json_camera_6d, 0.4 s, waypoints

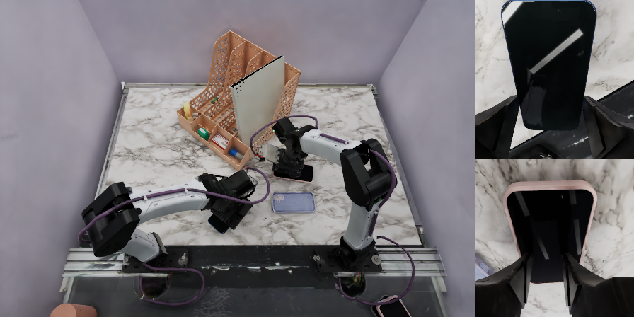R 206 45 1051, -7 41 91, 17 -90 41, 33. L -40 185 931, 18 29 94, 76 56 -32, 72. Camera 958, 1 -50 -87
{"right": {"position": [0.206, 0.045, 1.051], "rotation": [-0.983, -0.183, 0.003, 0.168, -0.895, 0.412], "gripper": 0.033}, "left": {"position": [-0.040, 0.185, 0.931], "rotation": [0.621, -0.775, 0.119, 0.762, 0.562, -0.321], "gripper": 0.072}}

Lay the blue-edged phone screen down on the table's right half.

{"right": {"position": [0.205, 0.034, 1.039], "rotation": [-0.981, -0.191, 0.015, 0.180, -0.895, 0.407], "gripper": 0.032}, "left": {"position": [-0.014, 0.151, 0.899], "rotation": [0.531, -0.845, -0.054, 0.686, 0.467, -0.557], "gripper": 0.057}}
